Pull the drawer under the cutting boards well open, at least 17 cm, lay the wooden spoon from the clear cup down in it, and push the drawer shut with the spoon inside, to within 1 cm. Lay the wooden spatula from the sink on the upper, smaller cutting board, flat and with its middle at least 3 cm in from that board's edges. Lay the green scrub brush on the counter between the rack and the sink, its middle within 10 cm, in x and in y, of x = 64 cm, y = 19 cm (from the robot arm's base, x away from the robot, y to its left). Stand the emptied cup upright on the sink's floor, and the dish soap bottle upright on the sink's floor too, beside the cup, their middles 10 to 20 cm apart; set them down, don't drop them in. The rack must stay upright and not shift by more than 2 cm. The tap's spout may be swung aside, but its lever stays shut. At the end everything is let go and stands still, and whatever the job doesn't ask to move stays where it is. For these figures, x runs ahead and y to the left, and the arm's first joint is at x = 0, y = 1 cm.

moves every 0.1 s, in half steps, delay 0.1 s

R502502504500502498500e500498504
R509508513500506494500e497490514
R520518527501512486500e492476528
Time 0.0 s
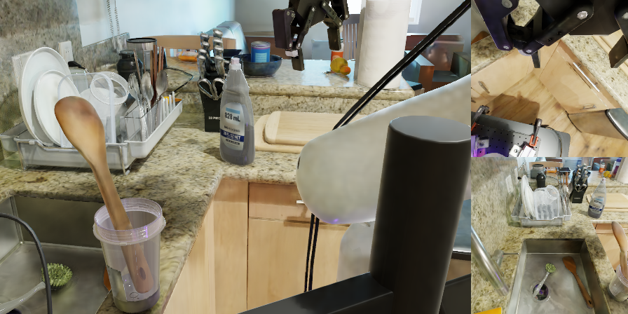C524 R536542442522597514424526441088e570494326

R535530546501518478500e485462549
R544542567502524468500e477446573
R551552585505526460500e470434596
R556562600507528454500e462426620
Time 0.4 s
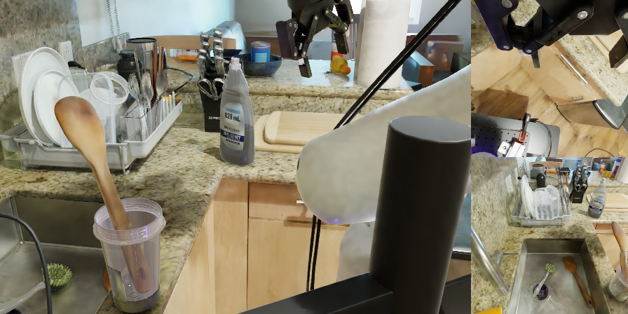C524 R542546447534593512423535447088e568490331

R557570612509528448500e451424639
R556578622514526443500e440428656
R554584630520520439500e427436670
R547590637524512437500e416448681
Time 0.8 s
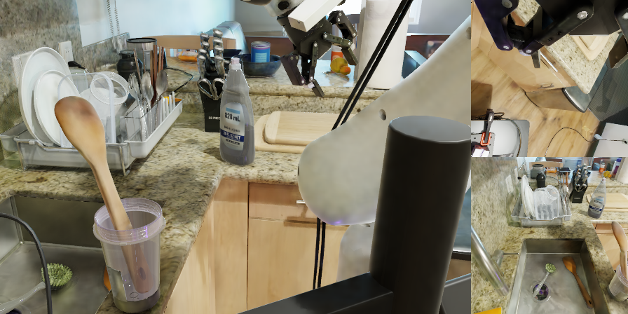C524 R550554459555583511427554458088e564482345

R539596641528504438500e406462690
R529606642530496440500e397480696
R517616641532486444500e389500697
R505628639531476448500e381520697
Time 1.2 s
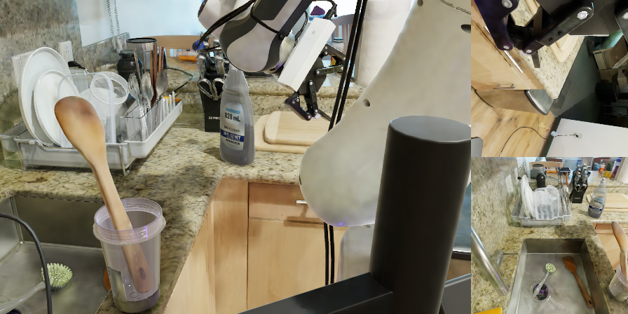C524 R558568477579559519448580469088e553475368

R494642630529468454500e377542692
R484658617527462462500e378560684
R477670603522456471500e379578671
R474676587517454479500e382592655
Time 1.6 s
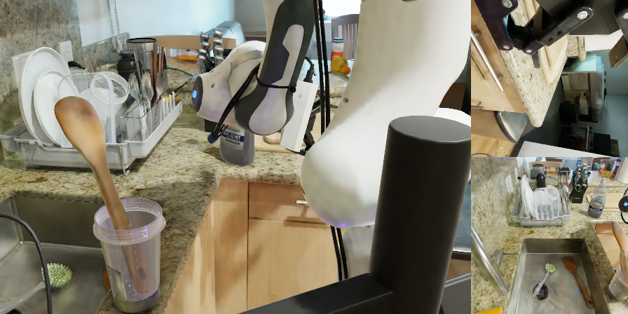C524 R559591495585531542477594477088e535479396

R476678567511452485500e389600635
R479676549505454490500e398606618
R484672533500456496500e409608600
R487660519498460500500e420604585
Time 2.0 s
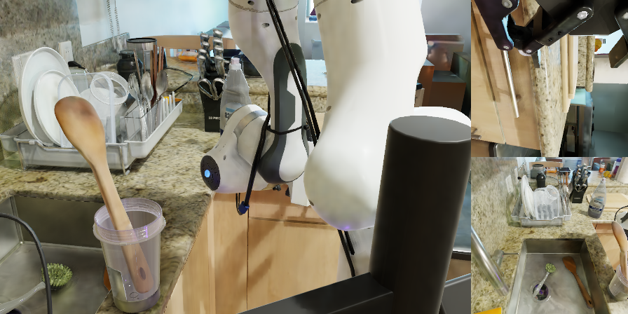C524 R556617502574522563490597477088e521492415

R491642509496466502500e433596568
R496620504494472504500e446584553
R496594504494480504500e459566537
R498562506496486504500e472546524
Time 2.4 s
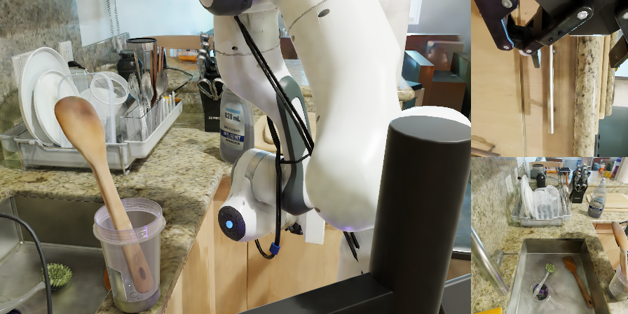C524 R555637501562524574495596473088e511504425

R495534510498492504500e483526513
R495516514
R495506514
R497502514
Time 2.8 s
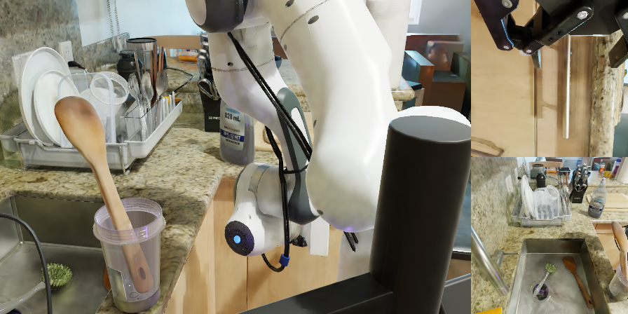C524 R555643501559526576496596471088e509509428

R499502512
R499502510
R499502508
R500502504
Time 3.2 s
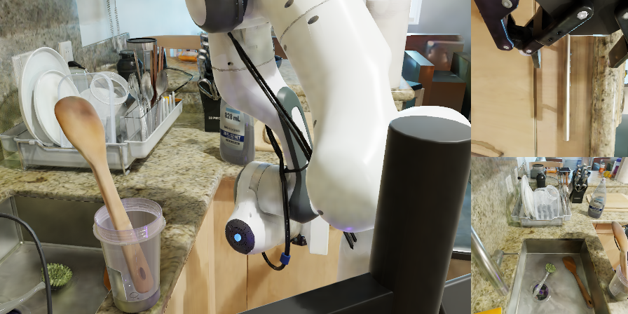C524 R554643502559526577495596471088e509509428

hold
hold
hold
R517510523500500500460
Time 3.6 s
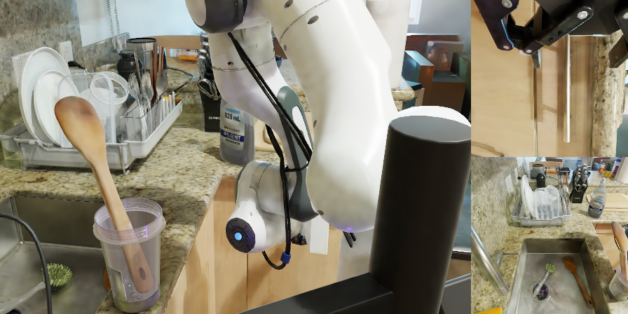C524 R554643503558527577495596471088e509509428

R535516546500500500460
R541520553500500500460
R548524557500502500460
R548528557500502500467
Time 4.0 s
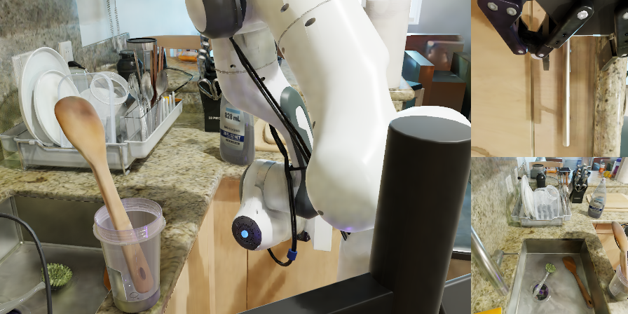C524 R558644508557526578495596471062e509511430

R543528553500502500476
R539526549500502500485
R526520532498502500494
R515514519
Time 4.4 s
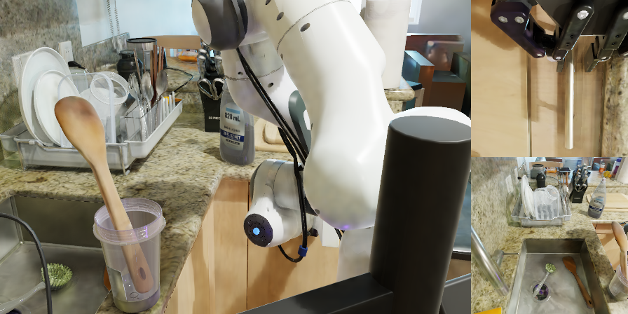C524 R564647515558525578496596472033e511516434

R505510508498502502466
R502506504500502502466
R502504502500502502469
R504504500500502502479
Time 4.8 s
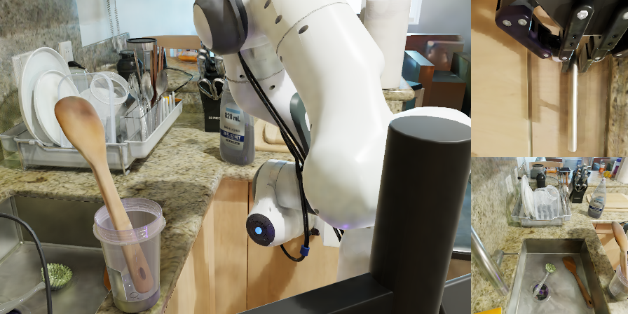C524 R564648517558526577495596471021e511517435

R504502500500502500487
R504502500500502500487
R504502500500502500487
R504502500
R504502500
R504502500
R504502500
R498502470496502502490
R494502441490502501490
R491502429488502503490
R487502399480502505490
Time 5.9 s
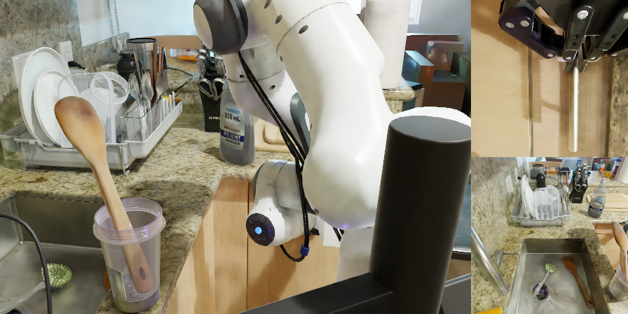C524 R564648516558526577495596471013e511516435

R482504377470502506490
R479504360462502506490
R482504377466502506490
R480504372464502506490
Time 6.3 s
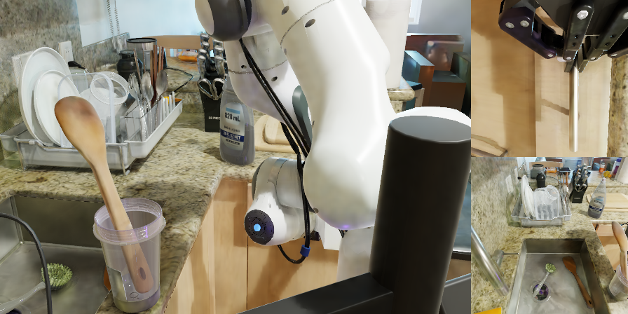C524 R563648508557533575494593464012e512512432

R480504370462500506490
R479504362458500505490
R482504379464502506490
R480504372462502506490
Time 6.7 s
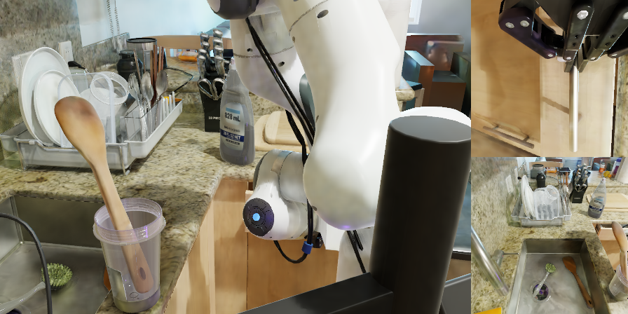C524 R561649494556546569491586450012e516504427

R478504368462502506490
R479504364460502505490
R480502378466502506490
R481502385468502506490
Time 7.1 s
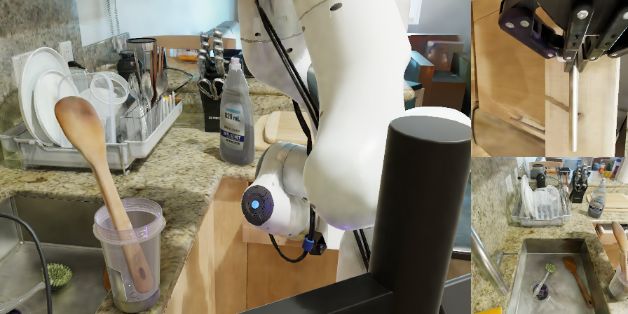C524 R558649482555556562489578438012e519497422

R483502393470502504490
R484502401472502504490
R486502409474502504490
R487502419478502503490
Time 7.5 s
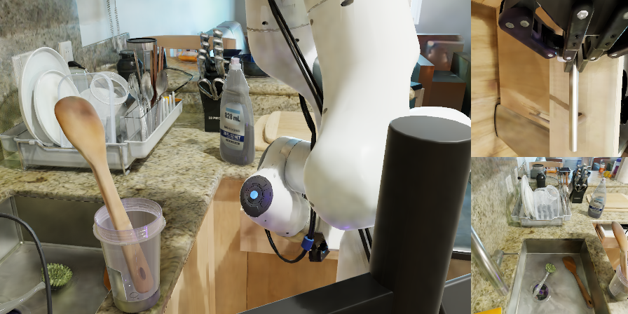C524 R557649473554564555488571430012e522493418

R488502431482502503490
R490502437484502503490
R490502439484500503490
R490502439484500503490
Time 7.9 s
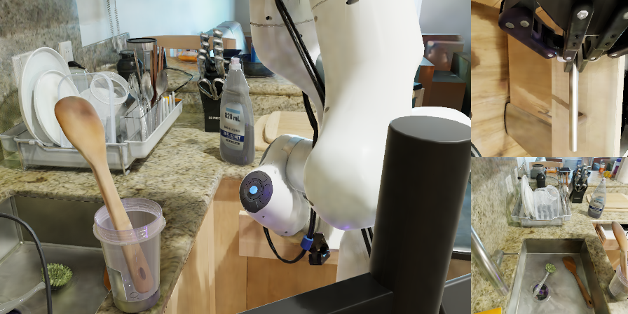C524 R556649469553567552487567427012e523491416

R490502437482502503490
R490502437482502501490
R492502441484502501490
R491502447488502501490
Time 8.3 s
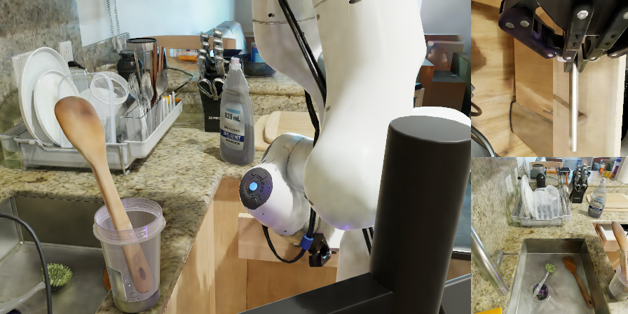C524 R556649466553569549487564425012e524490415

R493502453490502501490
R493502457490502501521
R493502457490502501521
R495502458490502501521
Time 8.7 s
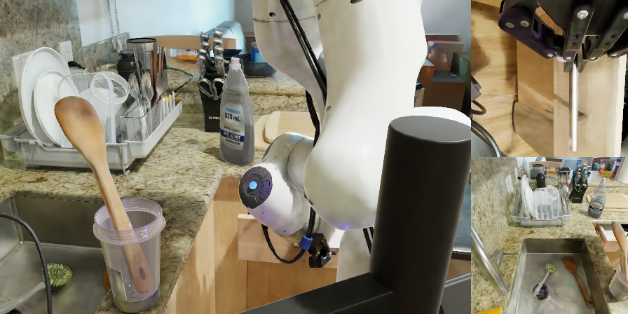C524 R555649464553570548486563423017e524490415

R496496468494500500512
R499492482
R501490492
R502490496
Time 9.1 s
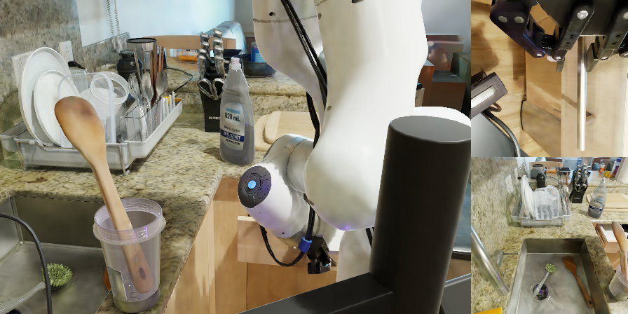C524 R554650460552572545486560421034e524489414

R502492500
R504494504
R504496504
R506498506
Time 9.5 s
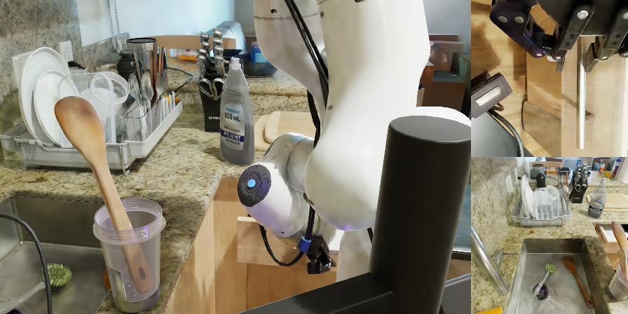C524 R554650459552572545486559421034e525489413

R505498508
R503498508
R503498508
R501498508
R502500506
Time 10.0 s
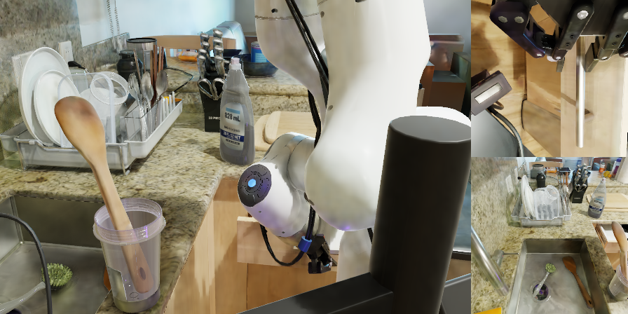C524 R555649459553572545486560421034e525488413

R500500506
R498502506
R498502504
R498502504
R498502504
R498502504
hold
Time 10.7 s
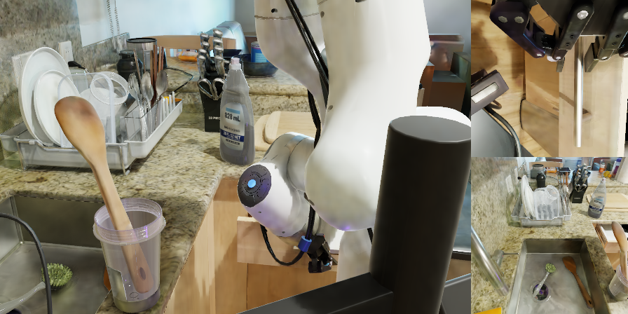C524 R555649459553572545486560421034e525488413

hold
hold
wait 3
R479478483
R458452467
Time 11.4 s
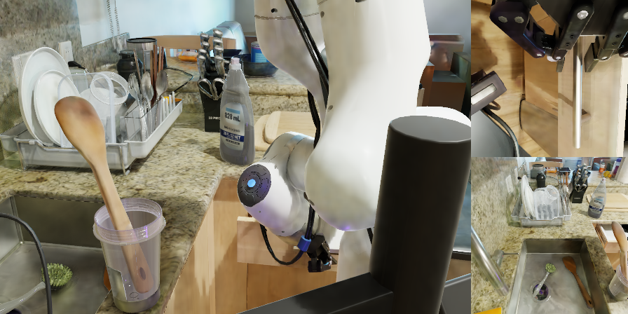C524 R555649460553572546486560421034e525488412

R423422455500500504500
R397396447502500506500
R381384448501498512500
R377380450501498514500
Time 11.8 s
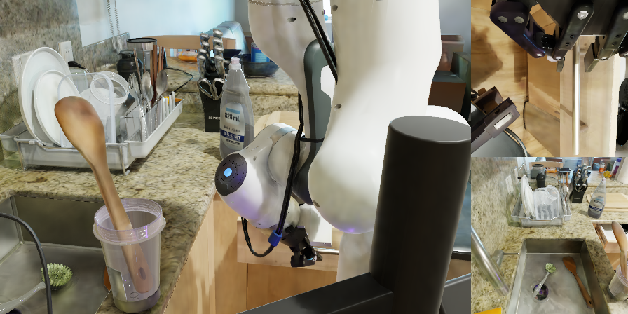C524 R543642456553573543485559421034e528483403

R379382452501498518500
R383384452501500520500
R389386449500500524524
R393388445498500526524
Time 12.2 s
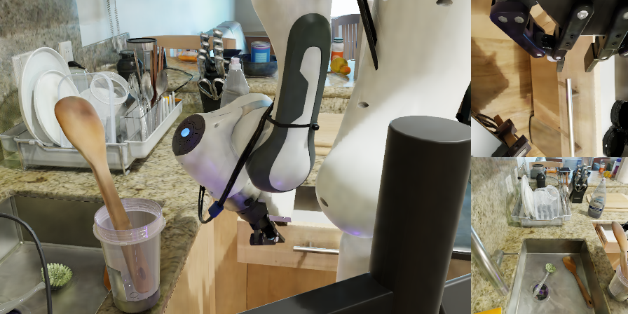C524 R522627450547577543480557420035e540476385

R398388439498500530521
R402386436498500534512
R408386430498502538500
R413386426495502542500
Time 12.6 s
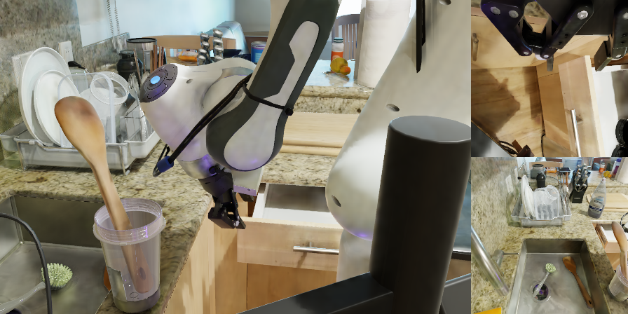C524 R504612443535584541471551419058e555475372

R415386420495502546500
R417386418495502550500
R421388417493502552500
R423390417493504554500e651572486
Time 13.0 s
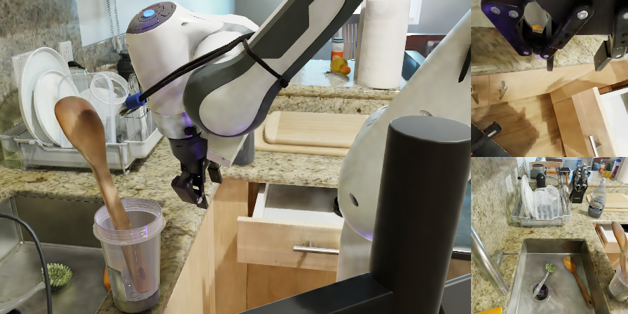C524 R488596432515592537459540418058e574480365

R427396419492504556500e638576497
R429400421490506555500
R431404421490506557500
R427408421488508557500
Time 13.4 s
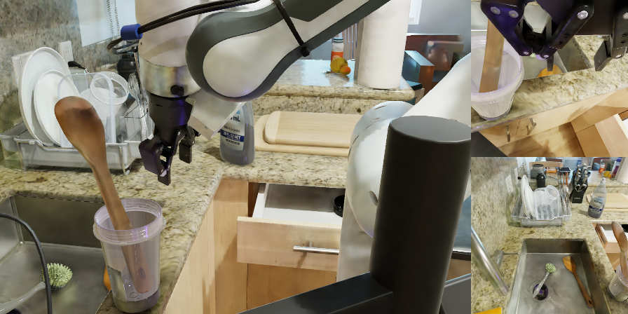C524 R474580421490594534450524417058e591488364

R421406421490508555500
R417404418491508552500
R425416425494506538500e520514527
R432424435494506524500e498496528
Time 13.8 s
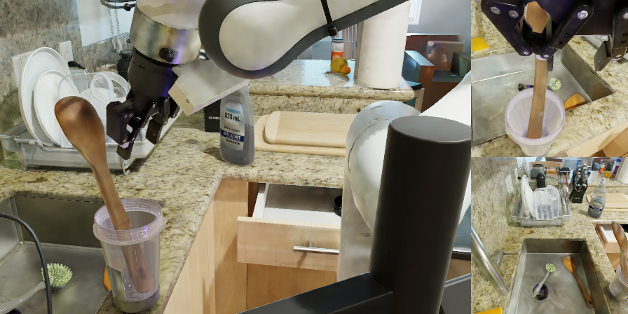C524 R462565409466589530445506417058e600495366

R455448459497506514500
R471470480498506506500
R484490495498506502500
R492498501498506500500
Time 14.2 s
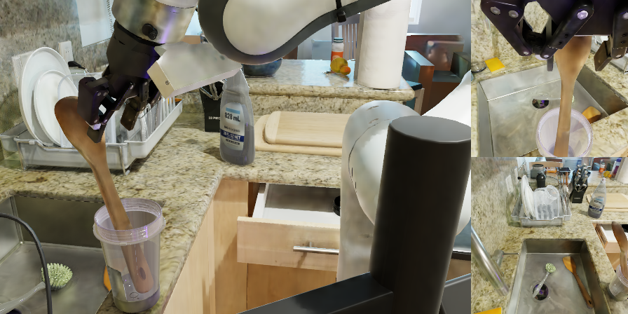C524 R456558403458586529444501417058e602496369

R494500502
R494498502
R494498502
R494498502
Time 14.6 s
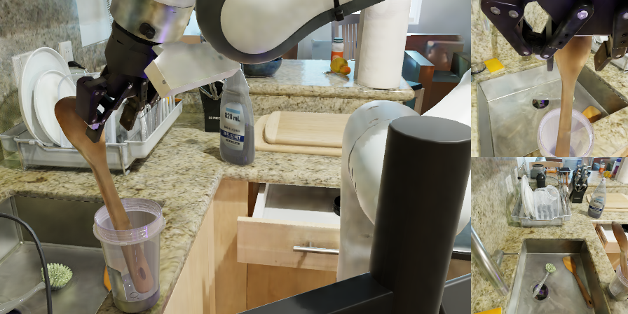C524 R455557402459586528443500418058e601495369

hold
hold
hold
hold
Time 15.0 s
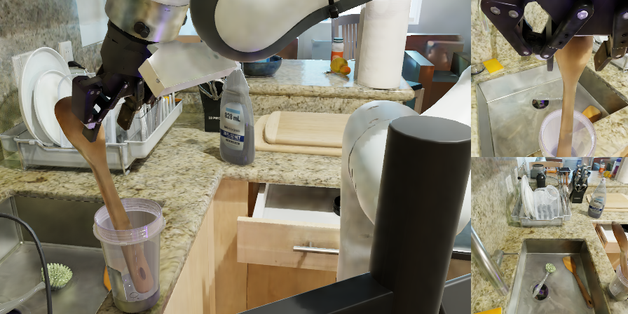C524 R454557402459587529442500418058e600494369

R504500502
R504500502
R504500502
R504500502
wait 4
R506518494500510500500
R513538491500520500500
R504566496500524500500
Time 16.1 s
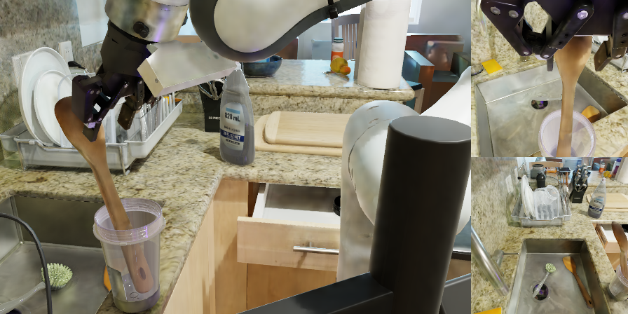C524 R455558403460587530440500420058e599494368

R496588506500524500500
R489574509500516500500
R479576521500510498500
R468574526e421446509
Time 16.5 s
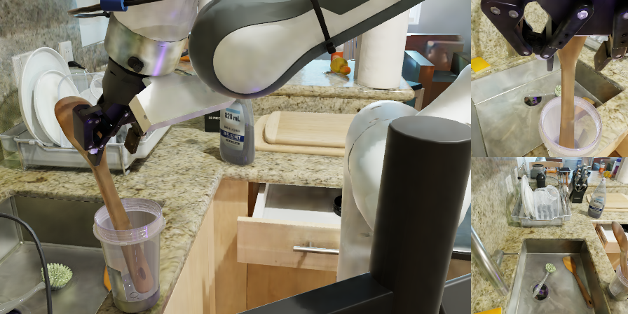C524 R455567402463587533432499426058e596491364

R466568528e421448515
R468564524
R477546515
R485528509
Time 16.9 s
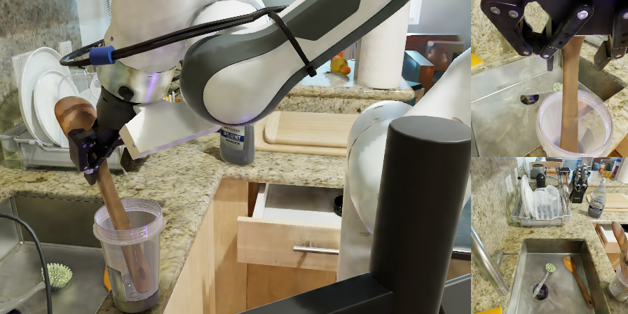C524 R452576406464587534431500428058e587486364

R490512505502498502460
R492504505502498502460
R492502505502498502460
R494502506502498502460
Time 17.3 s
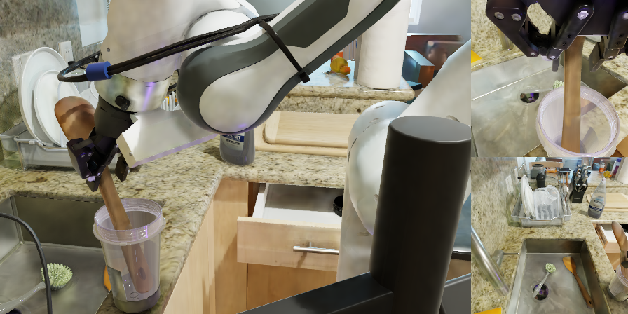C524 R451578406464587534431500428040e584484364

R494504504500498502464
R496504500500500500472
R498506498500500500472
R498506496500500498472
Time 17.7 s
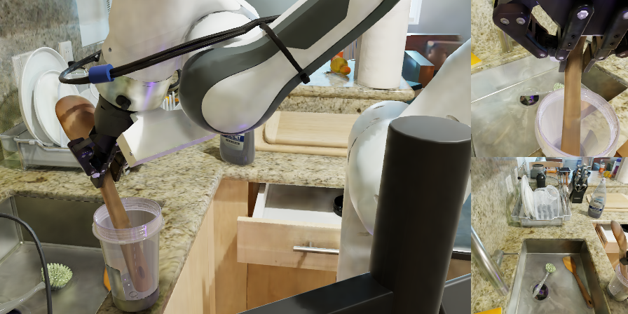C524 R451578407463586535431500427028e584484365

R498506496
R500504496
R500504496
R500504496
R500474496
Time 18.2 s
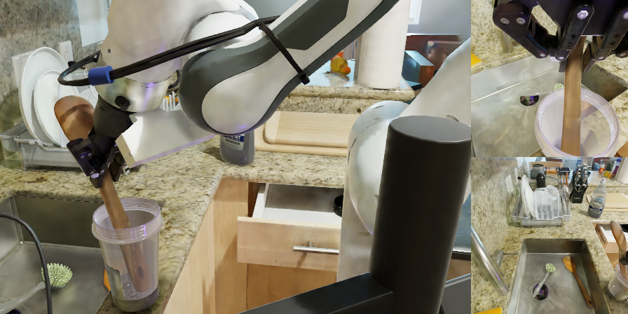C524 R450578407463586535431500427028e583484365

R500442498
R498402500
R498364504
R500340504e563534524
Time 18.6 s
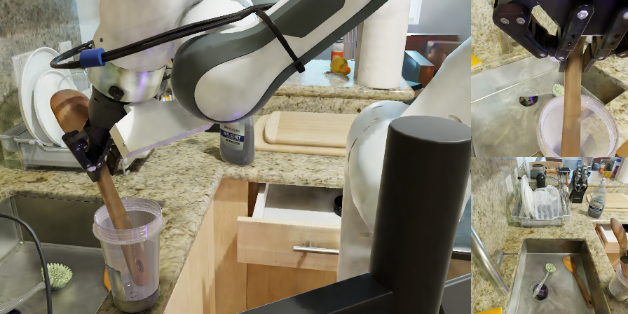C524 R449573407465587535431502428028e585484367

R504332502e559532524
R506332500496496502490
R506338498496496502490
R506358496496494502490
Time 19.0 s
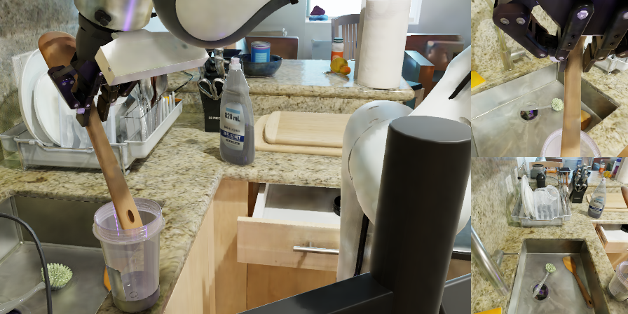C524 R448551408465586537430501429028e590487370

R506378496496494500490
R508418495496494500490
R510450493496494498490
R511472491496494498490
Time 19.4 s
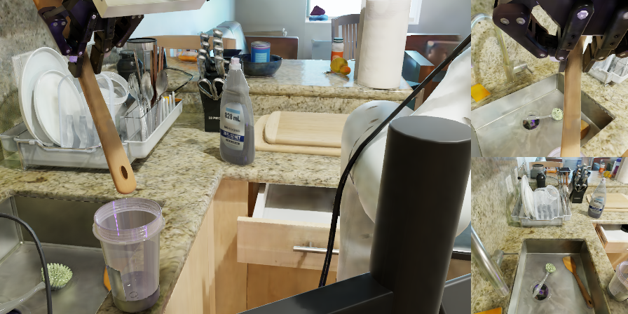C524 R448536409464586537430501429028e591487371

R511482491496496498490
R509482491496496498490
R509482491496496500490
R509482493
